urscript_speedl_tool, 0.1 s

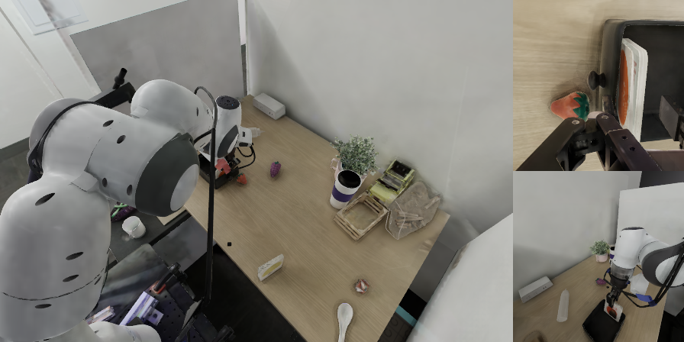R -128 755 639, -14 98 14, -71 -20 67, 46. Camera 868, 0 78 62, 100 0 0

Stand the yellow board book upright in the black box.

speedl(in_tool([0.003, -0.013, -0.121, 0.00, 0.00, 0.00]), a=5)
rq_move(121)
